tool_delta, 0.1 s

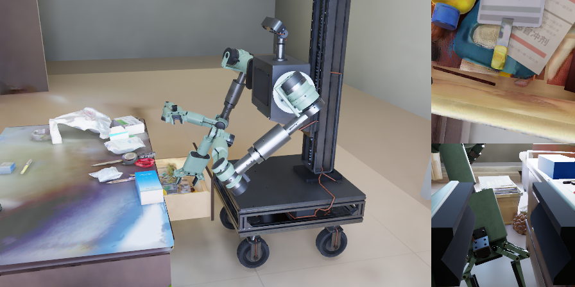R -185 627 2034, 22 0 -98, -98 1 -22, 30. L -142 875 1852, -38 87 32, 90 28 33, 73. Base. Head 0 52. Camera 1241, 0 34 94, 100 0 0

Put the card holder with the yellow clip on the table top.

R500500500500500500502 L500500500500500500501 B500490500
